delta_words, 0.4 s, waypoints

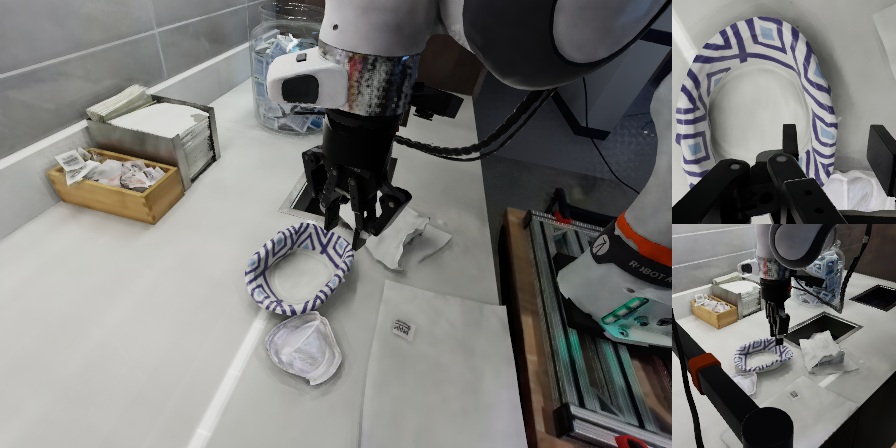R 39 284 301, 1 100 -1, 75 -2 -67, 44. Camera 396, 6 67 74, 100 -10 0

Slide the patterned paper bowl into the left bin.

R right 6 down 30 near 29 tipaway 1 ccw 12 open 1
